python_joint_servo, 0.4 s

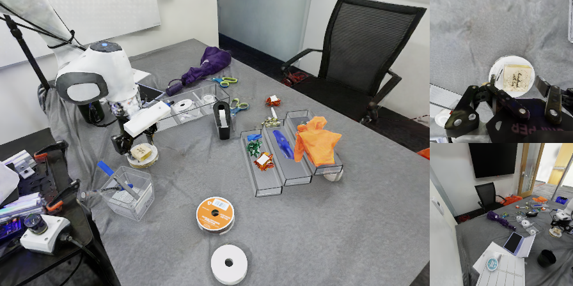R joints -13 16 -1 -151 2 168 -122, 405 -102 44, 0 0 -100, -97 -26 0, 80. Camera 284 -741 613, 39 62 -68, 82 -58 -5
arm.servo_j([-0.221, 0.284, -0.018, -2.642, 0.029, 2.930, -2.135])
arm.gripper.move(0.080)

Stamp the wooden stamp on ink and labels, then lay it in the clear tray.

arm.servo_j([-0.221, 0.282, -0.018, -2.643, 0.029, 2.930, -2.135])
arm.gripper.move(0.040)
